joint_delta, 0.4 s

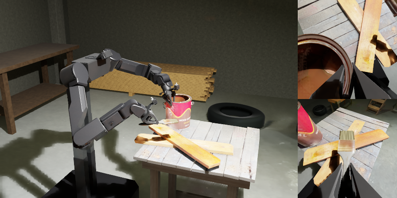R joints -26 27 32 -115 -38 -10 68, 566 -98 174, 63 45 -63, 57 -82 -2, 20. L joints 56 -49 -64 115 65 33 -69, 565 191 179, 44 -22 -87, -44 -90 1, 18. Torso joints 60. Base. Camera 1117 -1586 888, -35 87 -34, 93 37 0

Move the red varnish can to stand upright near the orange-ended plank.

R452510493528440552506480 L509497488499507503512482 B500500500
